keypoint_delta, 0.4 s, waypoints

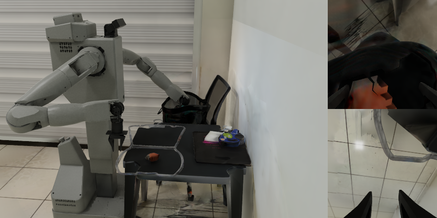R -239 695 1308, -3 98 -19, 100 4 3, 33. L 107 916 2107, -27 92 -30, -71 3 71, 87. Camera 830, 0 34 94, 100 0 0

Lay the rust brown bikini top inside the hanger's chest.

R498501500494500502503501502 L504496498498500514502506505
